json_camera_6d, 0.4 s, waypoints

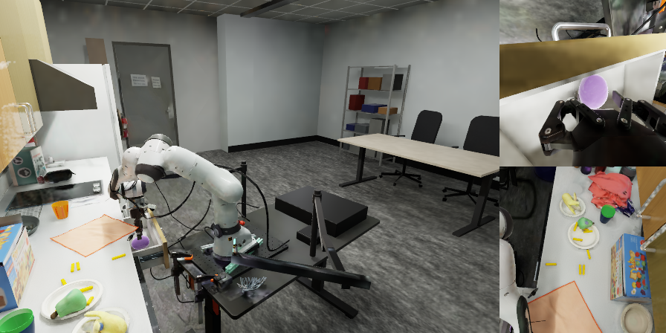R -593 393 1518, 17 97 -16, 28 -20 -94, 81. Camera 716, 0 -95 -30
{"arm": {"position": [-0.593, 0.393, 1.518], "rotation": [0.943, -0.119, 0.310, 0.283, -0.202, -0.938], "gripper": 0.081}}

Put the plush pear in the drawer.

{"arm": {"position": [-0.593, 0.331, 1.520], "rotation": [0.906, -0.241, 0.349, 0.322, -0.144, -0.936], "gripper": 0.080}}
